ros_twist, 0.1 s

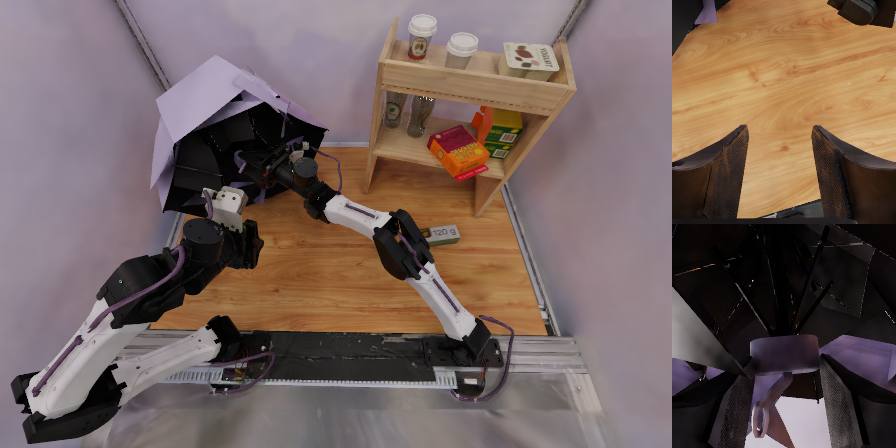R 429 273 265, 51 84 17, -4 22 -97, 49. L 180 212 294, 82 -23 -52, -26 -97 1, 47. Camera -114 13 855, 51 2 -86, 2 -100 -1

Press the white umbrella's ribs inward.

right_twist: {linear: {x: -0.005, y: -0.011, z: -0.007}, angular: {x: 0.15, y: 0.07, z: 0.00}}
right_gripper: {position: 0.006}
left_twist: {linear: {x: 0.000, y: 0.000, z: 0.000}, angular: {x: 0.00, y: 0.00, z: 0.00}}
left_gripper: {position: 0.047}
